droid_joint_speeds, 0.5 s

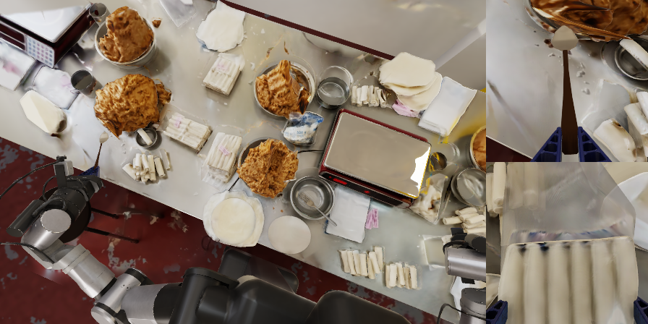R joints -17 -59 -2 -116 -29 109 -7, 351 -506 132, 23 -55 -80, -92 -39 0, 93. L joints 22 41 72 -81 75 71 129, 168 736 140, 70 30 -65, 41 -91 2, 14. Camera 197 198 992, 20 8 -98, 36 -93 0

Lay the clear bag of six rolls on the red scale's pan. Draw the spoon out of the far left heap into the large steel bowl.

[-0.16, -0.29, 0.22, -0.02, -0.30, -0.03, 0.26, 0.21, 0.13, 0.10, 0.06, -0.09, 0.10, 0.07, -0.15, 1.00]
